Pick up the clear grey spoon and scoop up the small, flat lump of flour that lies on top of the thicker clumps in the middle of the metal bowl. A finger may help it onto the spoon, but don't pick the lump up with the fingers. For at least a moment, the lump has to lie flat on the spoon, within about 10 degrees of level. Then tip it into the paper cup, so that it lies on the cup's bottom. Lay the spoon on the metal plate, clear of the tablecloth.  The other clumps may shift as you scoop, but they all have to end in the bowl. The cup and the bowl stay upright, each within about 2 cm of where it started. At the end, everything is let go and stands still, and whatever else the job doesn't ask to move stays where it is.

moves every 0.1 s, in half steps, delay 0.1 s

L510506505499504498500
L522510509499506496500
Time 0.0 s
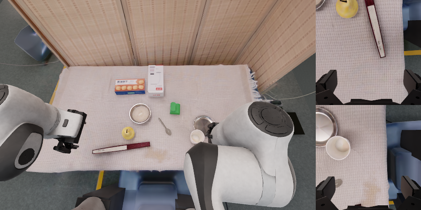C565 R549640270500600497491497400085e537555154 L425639284498600502488502401085e413556165

L550526520498514490493
L575540530496522482493
L609562543491532476488
L630578553487540471493
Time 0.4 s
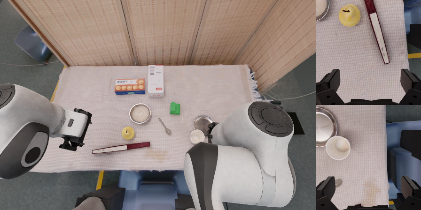C565 R549640270500600497491497400085e537555154 L431640286503600503482503402077e412554169

L649590563482546468488
L658594572480548469492
L664596581478550468486
L665598584478550470492
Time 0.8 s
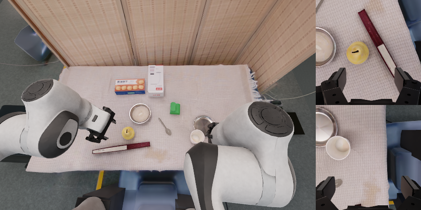C565 R549640270500600497491497400085e537555154 L453651292518598495461502408061e412549187

L665598589476550470487
L665600591474552471492
L665600591473552472486
L666602588471552472491
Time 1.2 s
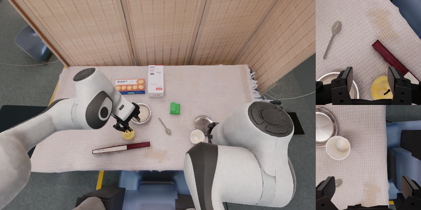C565 R549640270500600497491497400085e537555154 L477663301530593479439501421045e422549215

L655604582470548477489
L646606574473544478494
L621608562476536481493
L598610553479530484500
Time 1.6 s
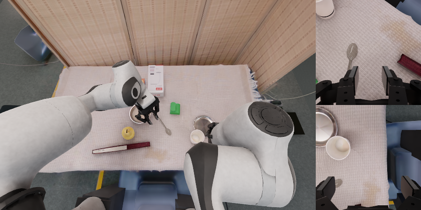C565 R549640270500600497491497400085e537555154 L497677310532586461423499436031e436560241

L566610540485520488500
L543608529490512489500
L526594518493506492500
L516580515495504493500
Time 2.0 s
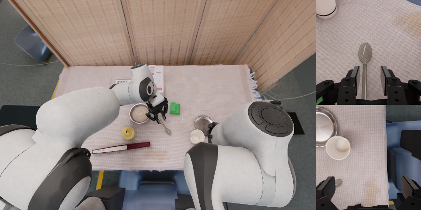C565 R549640270500600497491497400085e537555154 L506694314530582452417498445028e443573255

L514558516498502494500
L514542514500500494500
L514524514500500494500
L513512512500500494500
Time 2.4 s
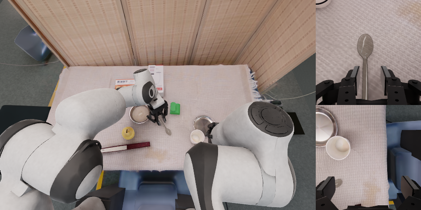C565 R549640270500600497491497400085e537555154 L507703315530582451416498446028e446579260

L512506510500500494500
L510504511500500494500
L510504509500498494500
L507504508
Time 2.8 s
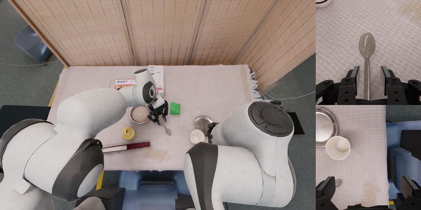C565 R549640270500600497491497400085e537555154 L507703315530581451416499446028e446579261

L506506504
L503504503
hold
hold
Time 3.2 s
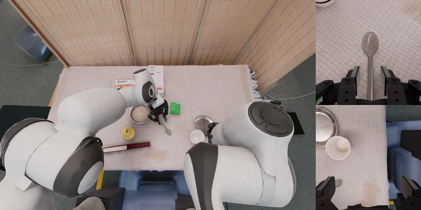C565 R549640270500600497491497400085e537555154 L508704316532581451416500445028e445580262

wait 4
L499504498
L497510499
L497520497
L497526497
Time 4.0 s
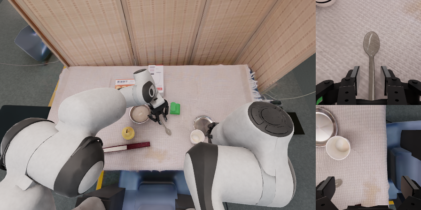C565 R549640270500600497491497400085e537555154 L508705316533581451416500445028e445581262

L497528497
L499526496
L499522498
L501520497500500500495
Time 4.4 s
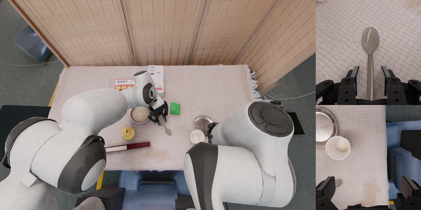C565 R549640270500600497491497400085e537555154 L508708316532581451417500445028e446582263

L502518499500500500495
L502516499
L500514500
L501510502
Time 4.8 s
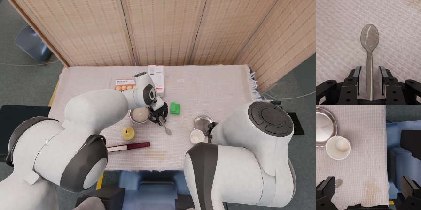C565 R549640270500600497491497400085e537555154 L508710316532581451417500445023e446583263

L501506502
L501504502
hold
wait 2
L501502502500500500477
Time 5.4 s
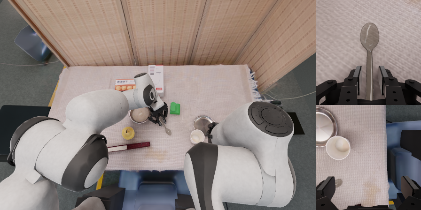C565 R549640270500600497491497400085e537555154 L508711316532581451417500445023e446584264

L501502502500500500477
L500502500500500500481
L499502498498500501491
L499502498498500501493
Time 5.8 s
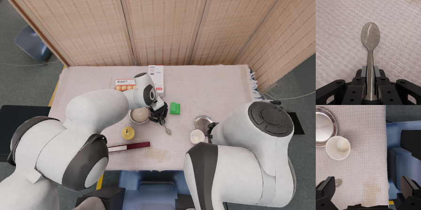C565 R549640270500600497491497400085e537555154 L508711316533581451417500445008e446584264

L499502498498500501493
L499502498498500501493
hold
hold
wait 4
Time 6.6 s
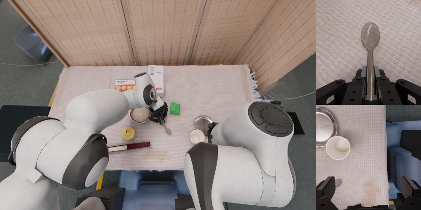C565 R549640270500600497491497400085e537555154 L508711316533581451417500445008e446584264

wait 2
L499496498
L499490498
L496468501
L494448502
L479420506503492503493
L465398509508484505493
R491506510501498504500 L437390504515468512493
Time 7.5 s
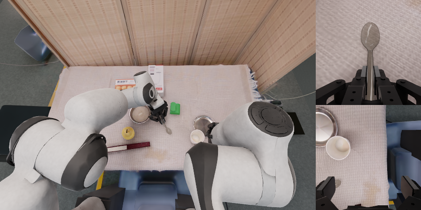C565 R549640270500600497491497400085e537555154 L508708318533581451417500444008e445582263

R480514522501498508500 L413392496519454517493
R453534551502494518486 L394406483523438523493
R428552577501492527486 L385418472525426527493
R403574608499488539476 L384428462524420532493
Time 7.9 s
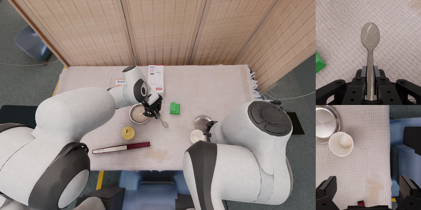C565 R546642273496600500492499400076e538554157 L499697323536587466432499427008e441571255

R389590628498484546486 L388432456523418534493
R384598643496484548473 L395434453522418537493
R383602651494484549483 L399434456519418540493
R382604656494484549473 L405436460514418539493
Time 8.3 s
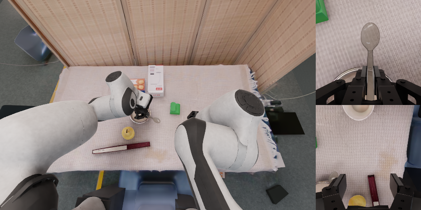C565 R530652288474597501499501400054e542549176 L484690322529595488467498406008e436559241

R384604660494484549480 L410438465512418538493
R384606662496482546476 L416440473507418538493
R385606663496482546485 L420444478503418537493
R384608655495484544475 L424450485498420535493
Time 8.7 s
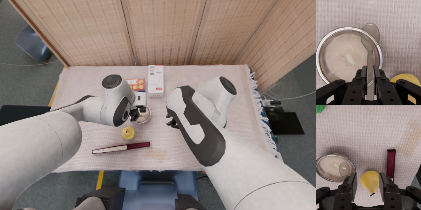C565 R512664308451587497506500400025e541549207 L471684321509600500508499400008e432554231

R380606644495484544484 L429456488495422534493
R383606615495484538488 L440468494493434528493
R386606591496486531495 L453480500492444524493
R402602557497490522500 L468502501494462517493
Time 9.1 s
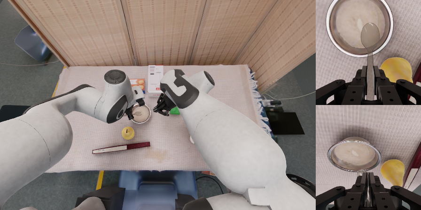C565 R495679326436576492512500401002e536560233 L462679320493600497544500410008e430553229

R414596532497494516500 L480524503497474514493
R436580517499496509500 L489536500498486511493
R451570512 L493540498499492509493
R468552512 L497530499500496506493
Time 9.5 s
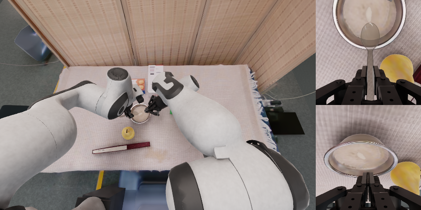C565 R483692329431571488515498401001e533570245 L459683321488599492556500417008e432554232

R477538513 L499518503
R485524512 L499506504
R491516512 L499496504
R493512511 L499492503
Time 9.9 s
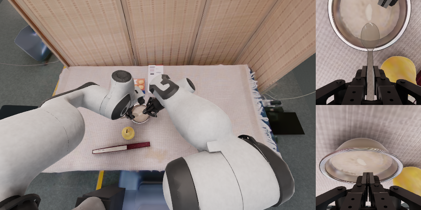C565 R481697329431571488516498401001e532573248 L458687320486599490556500417008e434556235

R493512511 L500490500
R493514509 L500490500
R494514507 L498492501
R495512504 L497492499
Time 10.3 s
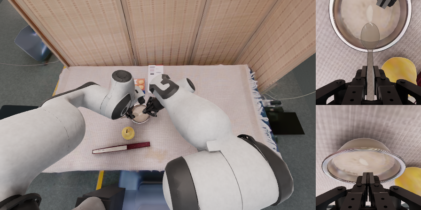C565 R481697330431571489515500401001e532573248 L459687321486599491557500418008e434556235

R497506503 L497492497
L498494494
L497494492
L497496492
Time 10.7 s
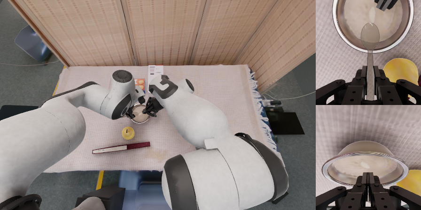C565 R480699331430571489515500401001e531574249 L459686322486599493557502418008e434556235

L497498491
L497498492
L499500496
hold
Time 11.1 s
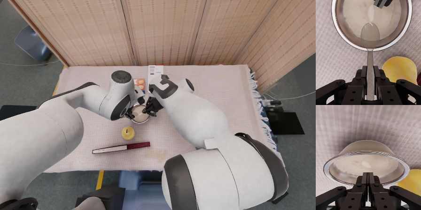C565 R480698331430571489515500401001e531574249 L458686321486599493557502418008e434555234

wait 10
R498502501 L498504501
R496504501 L496508501
R493510509 L491518499499502498492
R487516516 L487526498499504498492
R483524519 L484534497
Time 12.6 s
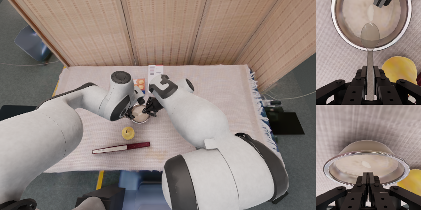C565 R480698331430571489515500401001e531574249 L458686321486599493557502418008e434555234

R482530521498502501499 L485534499499506498492
R485530523 L487528500
R487532522 L492524501
R490532519 L494522502
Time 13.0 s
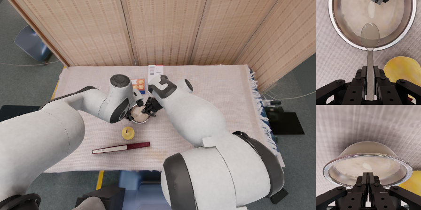C565 R479700331430571489516500401001e531576251 L457690320486599494556502417008e434556235

R490528519 L497518503
R489526517 L497518503
R489524517 L499518503
R488522515 L499516503
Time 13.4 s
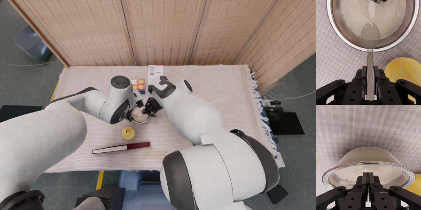C565 R479702332430571489515499401001e531577252 L456692320486599494555503417008e435557236

R488522515 L499516503
R488520515 L499512503
R488518515 L499510503
R491516516 L499508503
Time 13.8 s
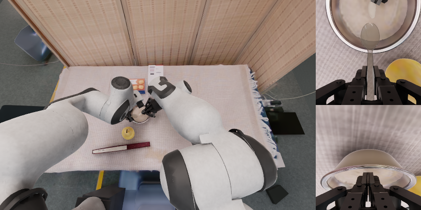C565 R478704331430571489515499401001e531578252 L456693320486599494555503417008e435557237

R491514516 L499506503
R492512514 L501506502
R495510510 L503504501
R498506505 L504504501
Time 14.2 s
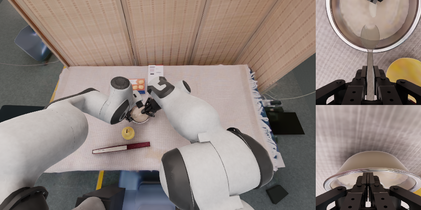C565 R477705333430571489514499401001e530579253 L455694320486599494554502416008e435557237

L506502500
L504500501
hold
hold
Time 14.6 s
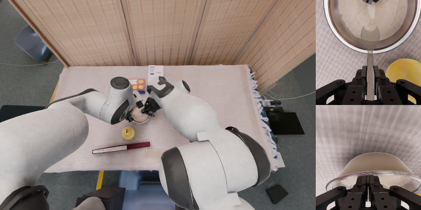C565 R477706334430571489514499401001e530580254 L456694320487599493554502416008e435557238

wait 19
R499498498
R499498496
R496498495
R493498494
R489498493
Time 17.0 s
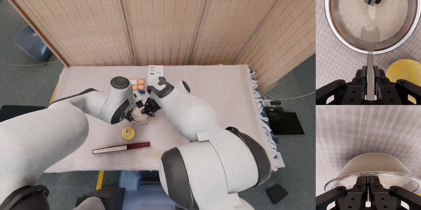C565 R477706333430571489515499401001e530580254 L456694321487599493555502416008e435557238

R487498494
R485498493
R485498493
R485498493
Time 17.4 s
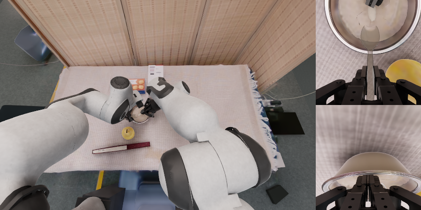C565 R476706333430571489514499401001e530580254 L456694320487599493555501416008e435557238

R485498493
R485496493
R485496493
R485496493
